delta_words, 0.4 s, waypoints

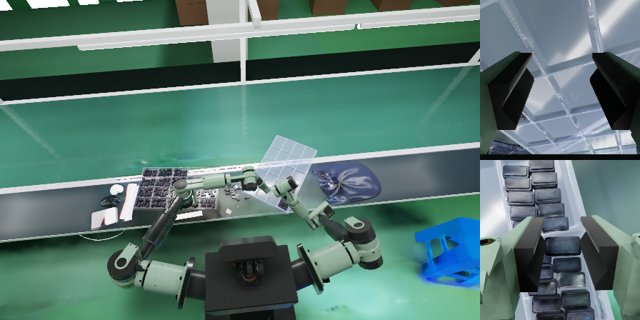R 253 1286 638, 36 86 37, 76 -3 -66, 25. L 101 1272 678, 27 94 23, -65 0 76, 41. Camera 1361, -2 83 56, 100 3 0

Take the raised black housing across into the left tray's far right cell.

R left 86 down 6 away 77 tipnear 16 cw 8 tipleft 16 close 5 L right 0 close 1
